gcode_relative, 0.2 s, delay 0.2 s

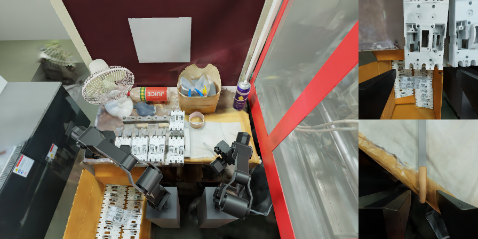R 203 -159 25, 27 24 -93, 63 -77 -2, 34. L 169 350 158, 17 -3 -99, -5 -100 3, 80. Camera -155 33 978, 53 2 -85, 1 -100 -2

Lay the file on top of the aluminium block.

T1 G91 G1 X0.1 Y0.4 Z-1.0 A-0.1 B0.1 C0.5 S0.0
T2 G91 G1 X0.0 Y0.0 Z0.0 A0.0 B0.0 C0.0 S80.6
